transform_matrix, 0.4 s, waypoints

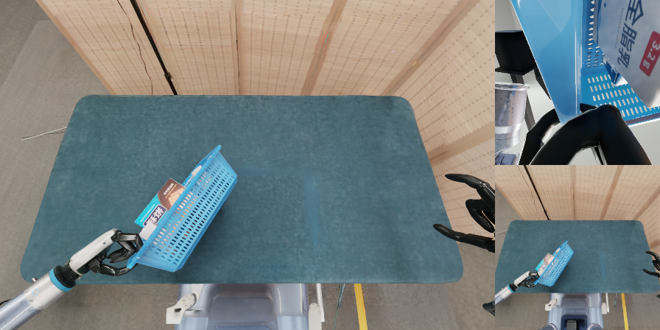R 360 -387 335, 44 66 -60, 71 16 69, 100, tips -26 71 136, -32 156 134, -34 78 85, -46 79 69, -62 78 62. L 239 231 191, -29 -96 6, 96 -28 3, 3, tips 15 99 103, 38 111 128, 37 79 83, 48 81 66, 63 82 57. Camera 263 -12 733, 38 1 -92, 3 -100 1
right matrix: -0.553 0.708 0.439 0.360 0.730 0.159 0.664 -0.387 0.401 0.688 -0.605 0.335; gripper: 0.100; thumb: -0.026 0.071 0.136; index: -0.032 0.156 0.134; middle: -0.034 0.078 0.085; ring: -0.046 0.079 0.069; little: -0.062 0.078 0.062
left matrix: 0.016 0.958 -0.286 0.239 -0.066 -0.285 -0.956 0.231 -0.998 0.034 0.059 0.191; gripper: 0.003; thumb: 0.015 0.099 0.103; index: 0.038 0.111 0.128; middle: 0.037 0.079 0.083; ring: 0.048 0.081 0.066; little: 0.063 0.082 0.057

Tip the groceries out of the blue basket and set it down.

right matrix: -0.554 0.708 0.439 0.360 0.730 0.159 0.664 -0.387 0.400 0.688 -0.605 0.334
left matrix: -0.156 0.948 -0.278 0.241 -0.282 -0.312 -0.907 0.234 -0.947 -0.063 0.316 0.191; gripper: 0.000; index: 0.038 0.110 0.128
